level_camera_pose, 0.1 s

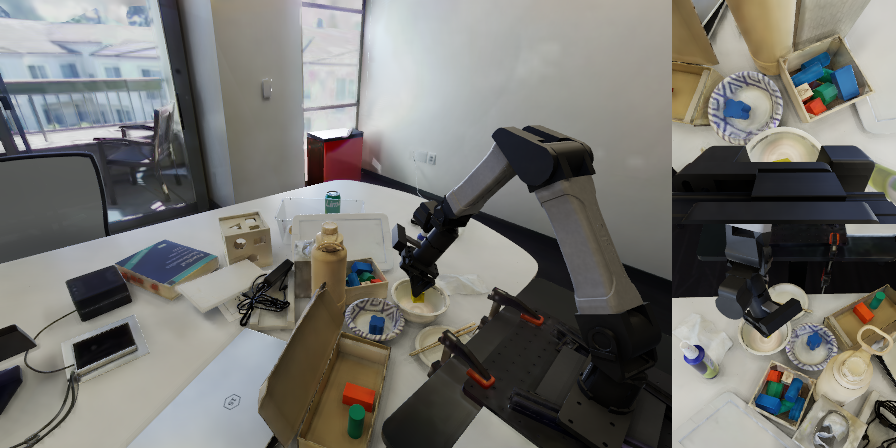R 231 561 688, -46 89 5, 13 1 99, 30. Camera 637, 1 47 88, 100 -3 0
R558640422454589505513501599030

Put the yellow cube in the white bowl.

R559644422454589505514502599025
